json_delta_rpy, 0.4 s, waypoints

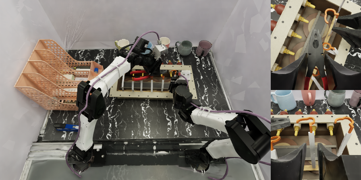R 378 -171 160, 99 -7 -10, -7 -100 0, 23. L 412 -73 198, 20 -79 -58, -93 -34 15, 31. Camera -94 31 847, 51 2 -86, 1 -100 -2

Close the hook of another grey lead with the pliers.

{"right": {"position": {"x": 9.1, "y": 4.3, "z": 9.4}, "rotation": {"roll": 0.0, "pitch": -2.1, "yaw": 1.6}}, "left": {"position": {"x": 1.7, "y": -9.8, "z": 10.8}, "rotation": {"roll": -1.3, "pitch": -1.8, "yaw": 1.1}, "grip": 0.05}}
